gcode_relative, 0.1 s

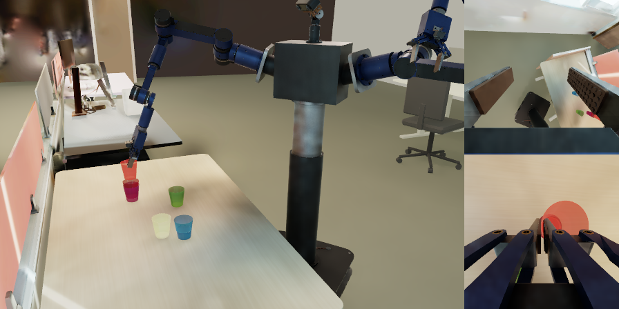R 428 -684 202, 19 -32 -93, -64 -76 13, 3. L 287 481 712, 57 -2 -82, 47 -81 34, 75. Base. Head -47 46. Camera 1715 612 893, -81 -47 -34, -50 86 0

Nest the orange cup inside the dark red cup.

T1 G91 G1 X0.1 Y0.2 Z-5.6 A0.0 B0.0 C0.0 S0.0
